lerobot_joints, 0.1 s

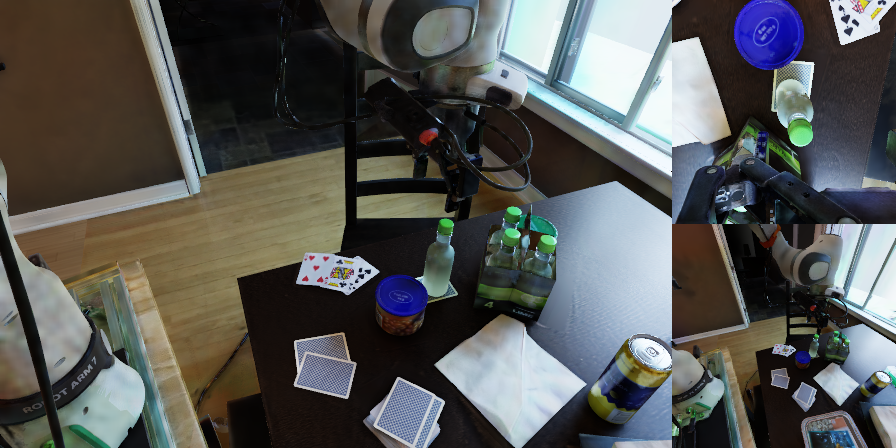R joints -1 10 -2 -126 2 137 6, 552 -20 224, 0 2 -100, 16 99 2, 87. Camera 149 -400 623, 38 66 -65, 85 -53 -3
{"j1.pos": -0.7, "j2.pos": 10.5, "j3.pos": -1.9, "j4.pos": -125.5, "j5.pos": 2.0, "j6.pos": 136.7, "j7.pos": 6.0, "grip.pos": 99}

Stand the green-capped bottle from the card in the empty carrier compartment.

{"j1.pos": -0.6, "j2.pos": 15.2, "j3.pos": -2.8, "j4.pos": -121.2, "j5.pos": 0.5, "j6.pos": 136.9, "j7.pos": 7.9, "grip.pos": 99}
